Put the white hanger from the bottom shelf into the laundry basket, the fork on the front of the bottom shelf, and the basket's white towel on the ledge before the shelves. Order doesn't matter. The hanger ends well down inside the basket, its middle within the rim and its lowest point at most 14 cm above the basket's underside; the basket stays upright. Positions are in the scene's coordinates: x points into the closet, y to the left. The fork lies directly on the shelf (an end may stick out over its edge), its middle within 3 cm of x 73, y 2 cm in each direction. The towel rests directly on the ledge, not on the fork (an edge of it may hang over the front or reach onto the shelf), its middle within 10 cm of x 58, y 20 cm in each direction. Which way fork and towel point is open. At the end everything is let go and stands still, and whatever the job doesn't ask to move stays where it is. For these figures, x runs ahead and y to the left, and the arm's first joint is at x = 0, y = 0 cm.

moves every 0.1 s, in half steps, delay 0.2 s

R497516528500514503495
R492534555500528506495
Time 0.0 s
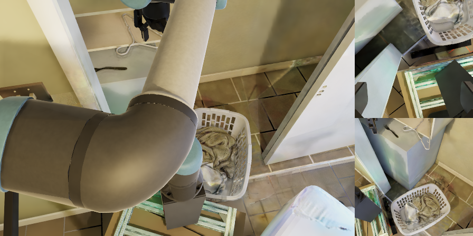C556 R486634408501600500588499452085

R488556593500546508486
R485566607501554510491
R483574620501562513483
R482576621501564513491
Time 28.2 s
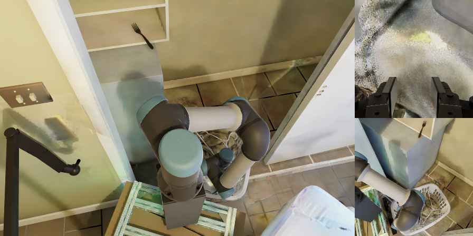C556 R559880402492600503402493482033

R497506500
R499506499
R497508500
R497508500
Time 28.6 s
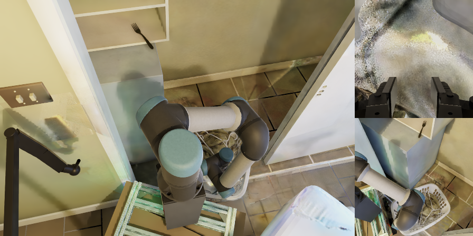C556 R559881403492600503402493482033

R496508499
R497506497
R496504499
R496504499
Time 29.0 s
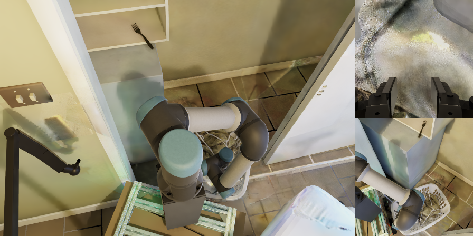C556 R559882403492600503402493482033

R496504499
R497502497
hold
hold
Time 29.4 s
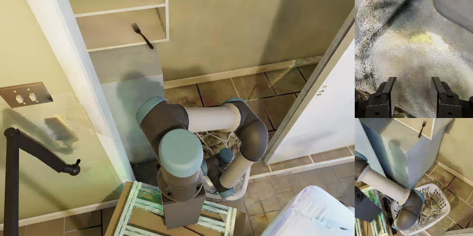C556 R559883403492600502402493482033

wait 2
R500502500499498499500
R499504501
R499506501500496500500
R499506501500494500500
R499506501
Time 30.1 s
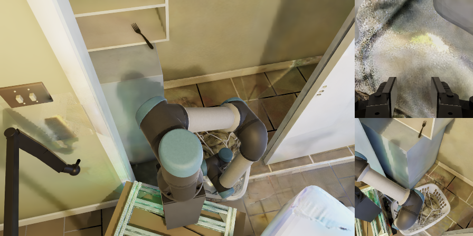C556 R559883402493600502402493481033

R499506501500496500500
R497506500500496500500
R497506500
R497506500500496500500
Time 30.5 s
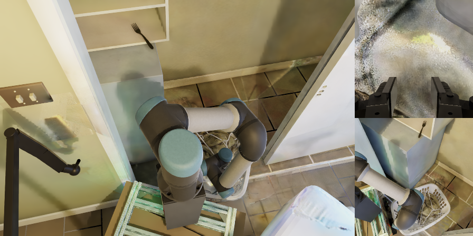C556 R559884403493600502403493478033

R499506501
R497506503500496500500
R497506503
R496506501500496500500
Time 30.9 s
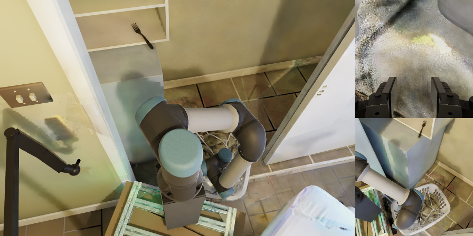C556 R559885403493600501403493476033

R497504500
R497504500
R499506499
R499508499
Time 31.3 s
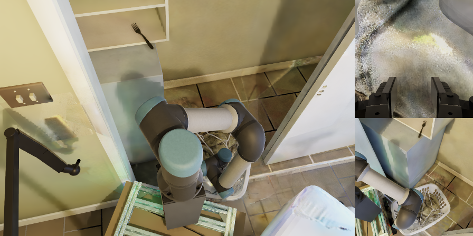C556 R559886403493600501404494474033

R497506500
R499506501
R499504501500500500467
R499504499500500500467
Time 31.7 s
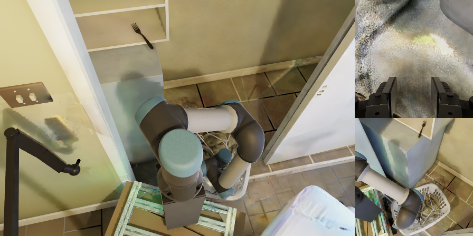C556 R559887403493600501404494474033

R499500499500500500468
R499500499500500500483
R499500499500500500490
R500500500500500500490
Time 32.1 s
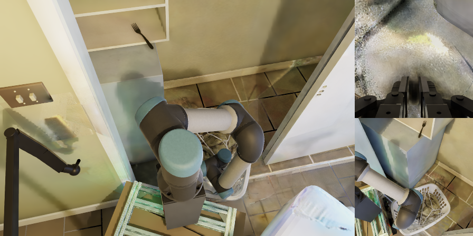C556 R558887403493600501404494474010

R500500500500500500490
hold
hold
hold
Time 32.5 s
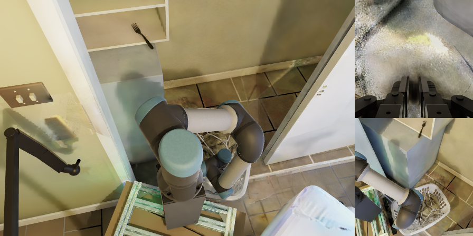C556 R558887403493600501404494474010

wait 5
R496476499
R493450499
R492422500
R497410503
R500392503
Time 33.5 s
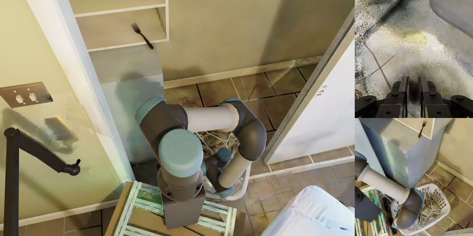C556 R557882402493600501404493474010

R504380504
R506372506
R507368507
R506366509500498500490
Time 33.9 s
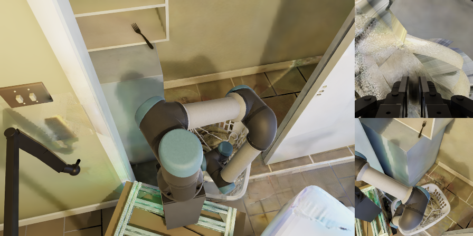C556 R556862402492600501404493474010

R504362510500496500490
R503358514503494500490
R501356516503494500490
R500352520503492500490
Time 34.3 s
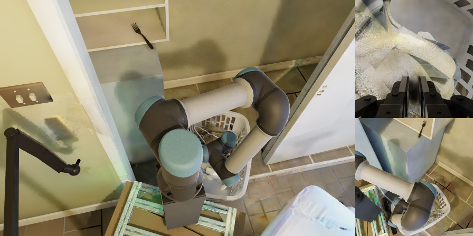C556 R555838403492600501404492473010

R500352523501490501490
R497348525504488501490
R497348525504488501490
R496348524504490501490
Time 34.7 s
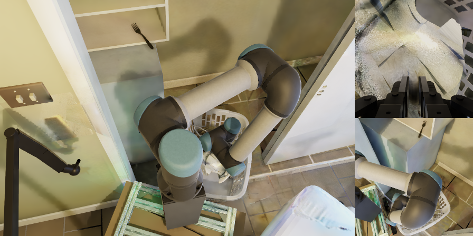C556 R555812405491600501406492468010

R496350524501490501490
R496350524501490501490
R496348524503488500490
R496348524504488501490
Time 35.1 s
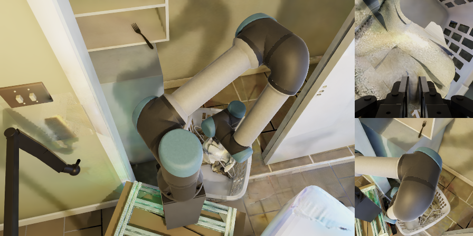C556 R553785409489599502408491462010

R494348523504488501490
R494348523503488503490
R494348523503488503490
R491350525504488501490
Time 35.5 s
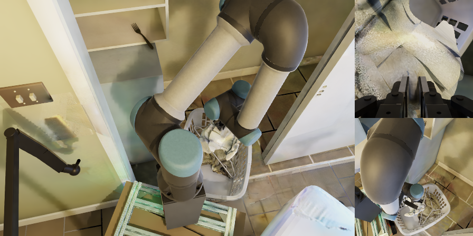C556 R552758413488599502411490455010

R488350525504488501490
R483350525504486501490
R481350527503486503490
R476352529504484501490
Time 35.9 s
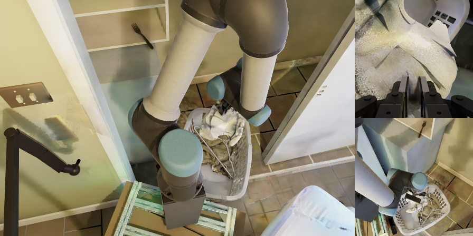C556 R550731417485599503415489448010

R473352532504482501490
R467354535506480503490
R463356536506478503490
R454358539507476504490
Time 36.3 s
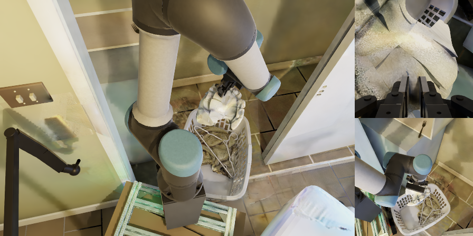C556 R545704421483599503421488440010

R449360542507474504490
R439366543507472507490
R432370545507470507490
R417378547508468506490
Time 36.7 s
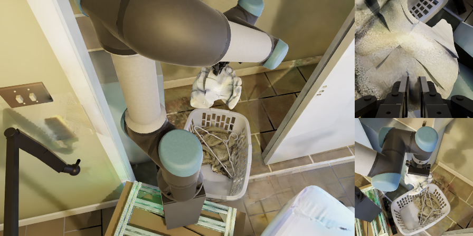C556 R537679428479598503432488428010

R410384549507468504490
R393402546507470504490
R385412543506472506490
R368432537506478506490
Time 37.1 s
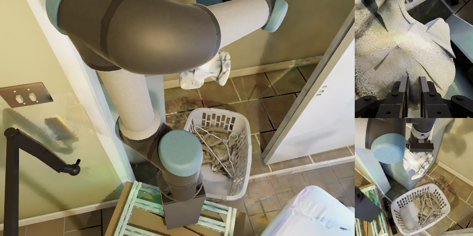C556 R522658436475597502448488416010

R364446533504482504490
R354474525504488501490
R354488523504490501490
R351508517
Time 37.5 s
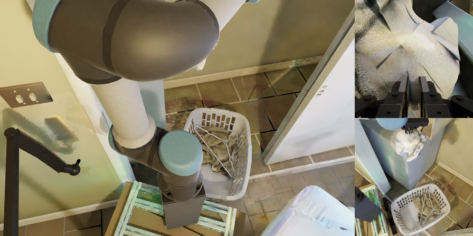C556 R498647443472596501460489409010

R351516514
R351524511
R353526510
R360534514
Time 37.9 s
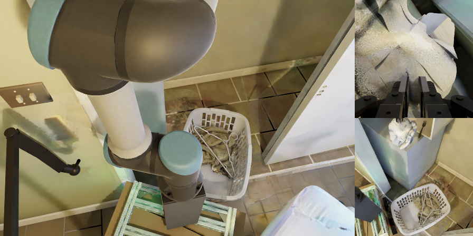C556 R472648446471596501463490408010

R365538520
R389552536
R410562546
R441572555
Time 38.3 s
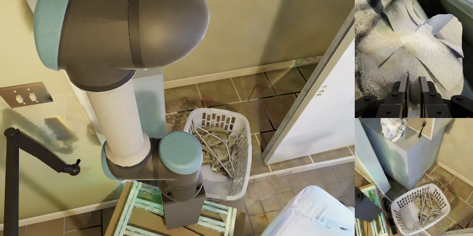C556 R446655449471596501463490408010

R458572555
R473570555
R475568552
R481562546
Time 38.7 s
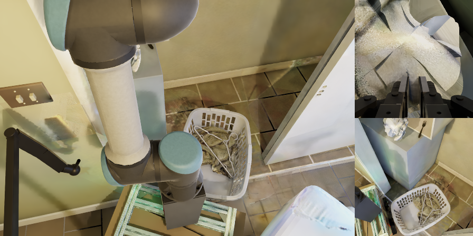C556 R436668459471596501463490408010

R484560544
R487552538
R488546534
R493524518
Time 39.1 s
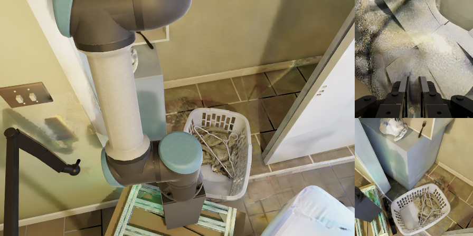C556 R433680467471596501463490408010

R497510508
hold
hold
hold
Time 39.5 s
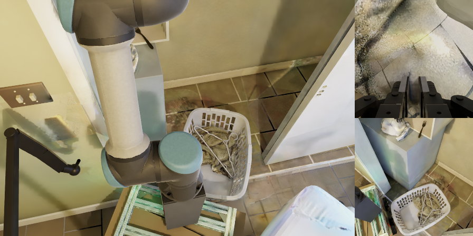C556 R432684470471596501463490408010

hold
R497498500500500500526
R499498501500500500526
R500498500500500500526
R500496500500500500516
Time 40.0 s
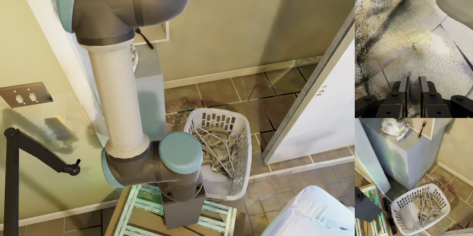C556 R431684470471596501463490408015

R507474499
R516450499
R535414490500500500506
R551392484500500500506
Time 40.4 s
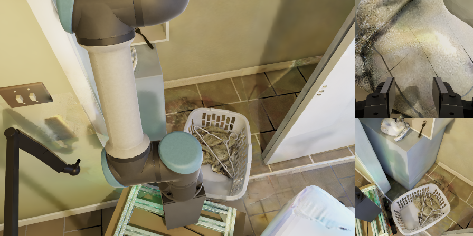C556 R432682470471596501463490408036

R571384467501500501520
R580392456503500500515
R584400446503500500529
R584404443501500499517
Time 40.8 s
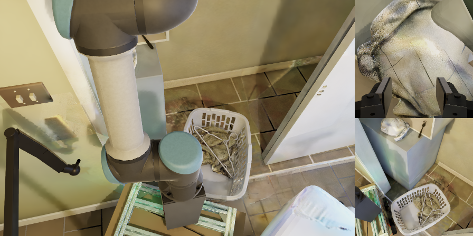C556 R442665466471596500463489408048

R574418450500500500524
R566430455501500501512
R546450469501500501514
R536460476501500501505
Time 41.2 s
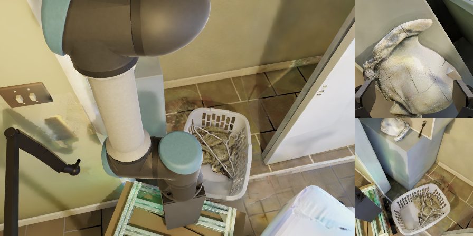C556 R456649457472596500463489408076

R516478487
R509486494
R500494500
R500494500
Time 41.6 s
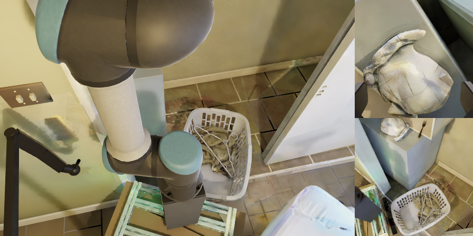C556 R462644453471596500463489408085

R500494500
R501494499
R500496500
hold
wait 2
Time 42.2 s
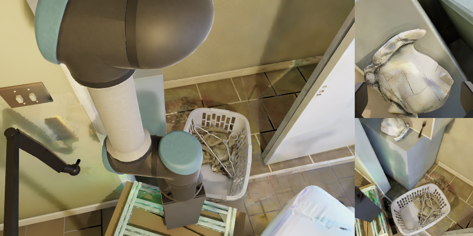C556 R462643453471596501463489408085

hold
hold
hold
hold
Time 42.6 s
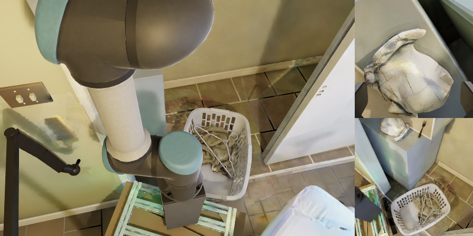C556 R462643453471596501463490408085

hold
hold
hold
hold
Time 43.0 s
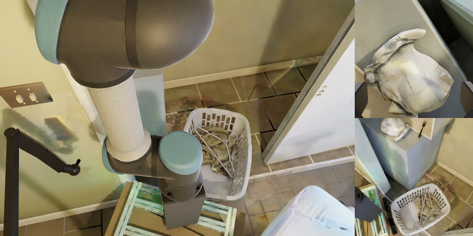C556 R462643453471596501463489408085

hold
hold
hold
hold
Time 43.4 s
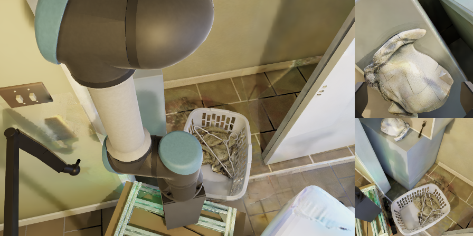C556 R462643453471596501463490408085

done
